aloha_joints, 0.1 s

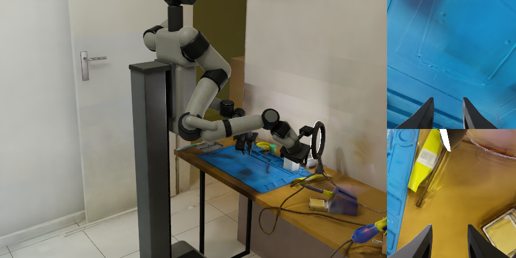R joints 50 25 56 -137 8 50 -53, 291 -452 145, 59 4 -80, 7 -100 0, 30. L joints -13 12 -74 -93 -86 15 -80, 351 -105 54, 19 4 -98, -50 87 -6, 25. Torso joints 720. Base. Camera -984 -1381 837, 59 73 -34, 78 -62 0
[-0.222, 0.211, -1.283, -1.619, -1.499, 0.261, -1.391, 0.27, 0.879, 0.444, 0.982, -2.391, 0.135, 0.879, -0.919, 0.33, 0.720, 0.000, 0.000, 0.000]

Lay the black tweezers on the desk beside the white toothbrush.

[-0.200, 0.144, -1.289, -1.563, -1.536, 0.295, -1.399, 0.28, 0.879, 0.444, 0.982, -2.391, 0.135, 0.879, -0.919, 0.34, 0.720, 0.000, 0.000, -0.001]
